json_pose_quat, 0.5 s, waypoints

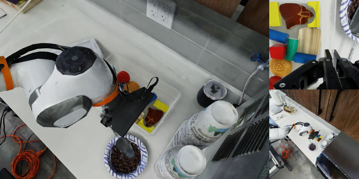R 709 -365 110, 14 -13 -98, -99 -3 -14, 9. Camera 577 -527 707, 35 29 -89, 63 -78 0
{"arm": {"position": [0.709, -0.365, 0.110], "rotation": [0.005, -0.711, 0.697, -0.096], "gripper": 0.009}}

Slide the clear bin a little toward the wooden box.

{"arm": {"position": [0.648, -0.334, 0.109], "rotation": [-0.003, -0.664, 0.742, -0.090], "gripper": 0.000}}
